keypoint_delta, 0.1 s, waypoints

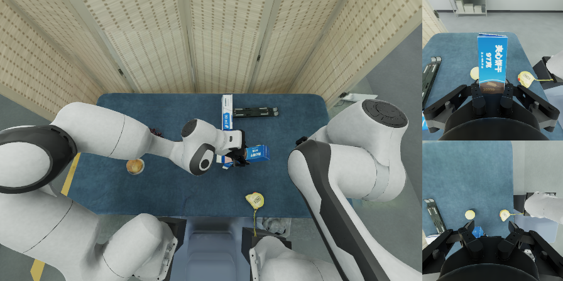R 280 581 139, -3 100 -5, -14 -5 -99, 85. L 148 725 220, 69 72 -7, -9 -1 -100, 49. Camera 874, -1 93 38, 100 1 0

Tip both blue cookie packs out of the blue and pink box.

L499502499501499502501498493
